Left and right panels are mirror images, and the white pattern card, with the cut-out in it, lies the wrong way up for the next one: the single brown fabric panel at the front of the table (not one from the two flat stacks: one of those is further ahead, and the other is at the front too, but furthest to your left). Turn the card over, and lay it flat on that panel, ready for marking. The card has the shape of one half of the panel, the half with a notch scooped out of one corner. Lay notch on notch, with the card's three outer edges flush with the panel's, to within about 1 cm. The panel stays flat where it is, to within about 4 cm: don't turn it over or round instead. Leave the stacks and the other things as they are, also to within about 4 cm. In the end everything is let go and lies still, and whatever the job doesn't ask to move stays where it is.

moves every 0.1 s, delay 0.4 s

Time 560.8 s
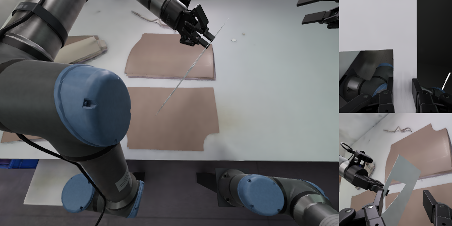C568 R576555338446563556574567496055 L535586348579533448532406490026

L499501500507493520490
L499501500507493520490
L499501500508493520490
L499499500508493519490
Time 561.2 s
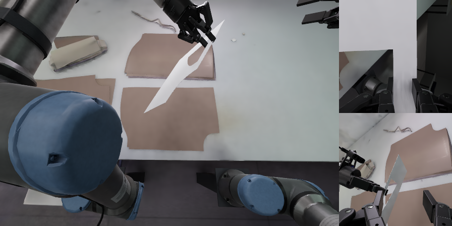C568 R576555338446563556574567496055 L535587348572556458555418486026

L500499500505495512490
L500499501502498505490
hold
hold
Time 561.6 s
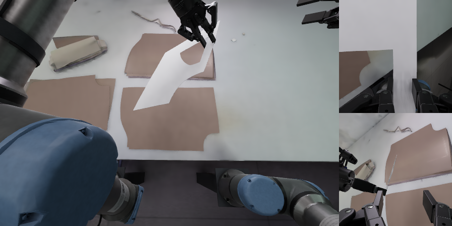C568 R576555338446563556574567496055 L534588348558576470576436485026

hold
hold
L502507501500500502490
L508525501500500506490
